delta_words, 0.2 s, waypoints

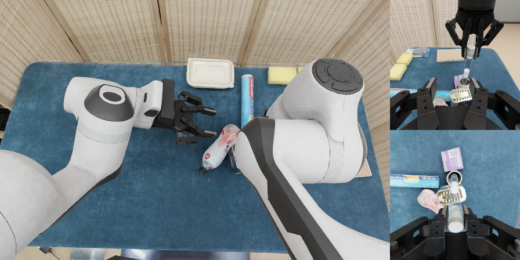R 188 607 181, -3 100 -1, -2 -1 -100, 21. L 47 581 230, 90 43 -2, -2 -1 -100, 50. Camera 868, 1 94 34, 100 -1 0

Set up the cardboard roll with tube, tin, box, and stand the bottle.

R left 9 up 40 away 3 tipleft 1 close 21 L right 0 tipaway 0 open 1
